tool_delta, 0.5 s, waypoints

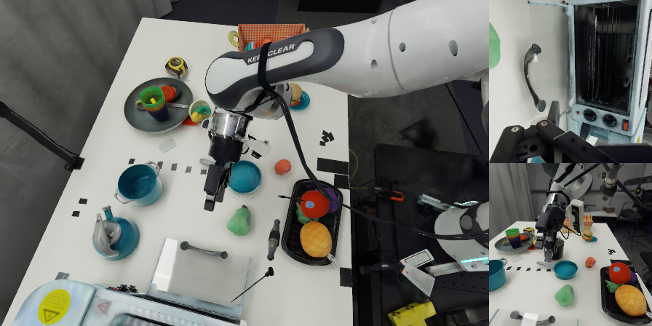R -73 631 191, -21 51 -83, -14 -86 -49, 88. Camera 832, 0 90 44, 100 0 0

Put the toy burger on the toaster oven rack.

R489441426467466564501
